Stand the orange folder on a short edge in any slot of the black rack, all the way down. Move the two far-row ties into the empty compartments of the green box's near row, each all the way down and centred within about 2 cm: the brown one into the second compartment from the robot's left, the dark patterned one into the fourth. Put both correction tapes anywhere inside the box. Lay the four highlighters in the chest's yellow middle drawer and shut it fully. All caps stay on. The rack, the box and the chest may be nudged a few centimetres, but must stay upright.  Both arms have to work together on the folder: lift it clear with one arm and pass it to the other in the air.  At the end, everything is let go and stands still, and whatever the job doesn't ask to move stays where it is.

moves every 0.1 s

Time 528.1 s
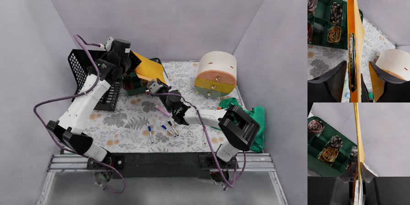C559 R499649378452488587571437530005 L475625385507550586572438531034

L497495499501499500460
L497495499501499500473
L497497498500500502490
L497497498500500502490
L497497498500500502490
L497497498
L497497498
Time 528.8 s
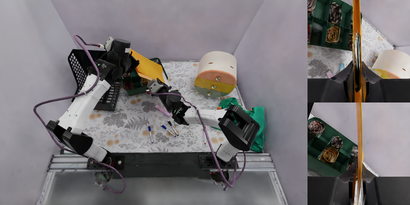C559 R499648378452488587572438531006 L475624385507550586571437531011

L497497498
L497497498
L498498499
hold
hold
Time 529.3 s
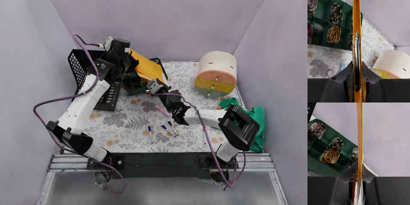C559 R498648378451487586572438531006 L475623385506550586571437531011

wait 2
R501501500500501498540
R501501500500501498540
R501501500499501500540
R501502500498500502508 L504495503503499496491
R501502500498500503500 L504494504503498495491
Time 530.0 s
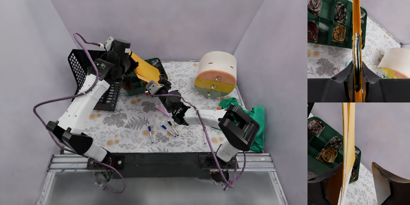C559 R498648378451487586570435530050 L474625383505553585575442531011

R500501500498500503500 L504493504503498494491
R500501500498500503500 L503493505503498495491
R500501500498500502500 L503493505503498495491
L504494504503499495491
L503495503502499496491
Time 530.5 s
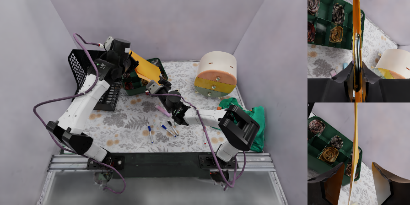C559 R498649378452488587571436531050 L474624384506551586573439531010

R509499488500501501500 L502498502
R518500476501502502500
R526504458501501501500
R528507444501499500500 L500502499
R526528448492495487494 L500503499
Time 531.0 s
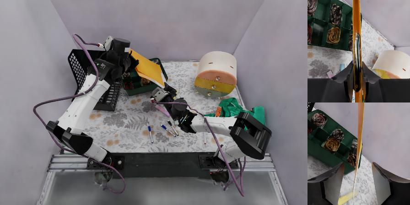C559 R505651366451490587570436532049 L475623385506550587571437531010

R526551459483492474494 L500502499
R528563473476491466495 L494504483495512506491
R528576477471490461500 L488505468491523512491
R530582478466490460500 L470499451490532517491
R532579475463490462500 L453491437491537520491
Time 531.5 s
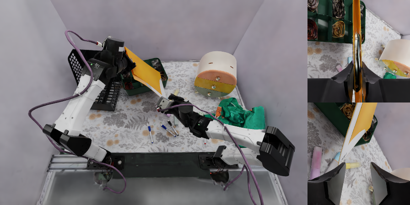C559 R516665356448527581545428553044 L470624379515556581580444523010

R533567473461491466500 L442481431495536519491
R534557470460492470500 L441475429499535518491
R535551468458493473500 L445476431502532516491
R536550466455495474500 L449481433503530516491
R535551465453497475500 L450486437505525516491
